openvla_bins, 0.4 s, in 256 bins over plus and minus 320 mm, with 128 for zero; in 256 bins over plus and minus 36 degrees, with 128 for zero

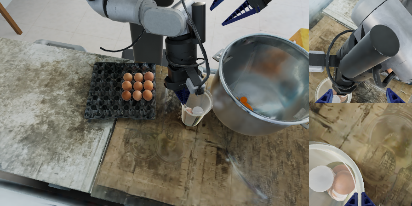R 102 -3 705, 17 81 56, -94 31 -16, 6. L 161 -222 509, -71 55 44, -38 -83 42, 58. Camera 783, 0 -46 -89

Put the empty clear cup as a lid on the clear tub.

128 129 131 129 128 128 0 128 128 128 128 128 128 144
